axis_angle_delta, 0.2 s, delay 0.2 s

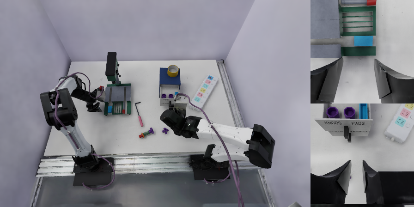R 229 -132 145, 86 -5 -50, -5 -100 1, 24. L 333 296 69, 2 -69 -72, -100 1 -3, 66. Camera -184 -2 954, 51 -2 -86, -3 -100 1

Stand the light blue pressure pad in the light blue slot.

right position: 0.0 0.0 0.0; gripper: 2.4
left position: -0.8 -0.5 0.2; rotation: -0.51 0.86 -0.02 2.3; gripper: 6.6
